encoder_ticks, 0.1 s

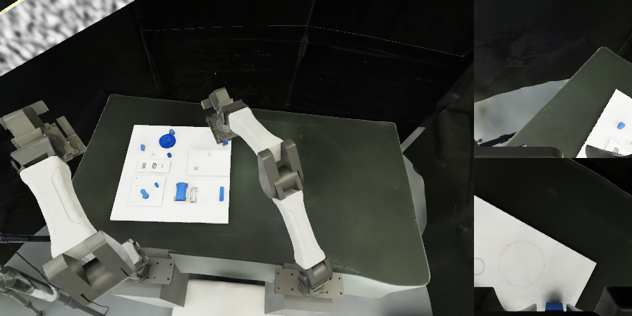R joints 32 143 126 -46 0 0, 467 44 28, 37 24 -90, 53 -85 0, 36. L joints 40 69 69 -43 0 -1, 241 457 234, 56 48 -68, 66 -75 1, 72. Camera -118 -25 899, 51 2 -86, 7 -100 3
2411,3677,3479,1521,2046,2046,36,2509,2831,2837,1556,2043,2039,72

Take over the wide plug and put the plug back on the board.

2412,3678,3482,1512,2047,2046,35,2509,2831,2837,1556,2043,2039,74
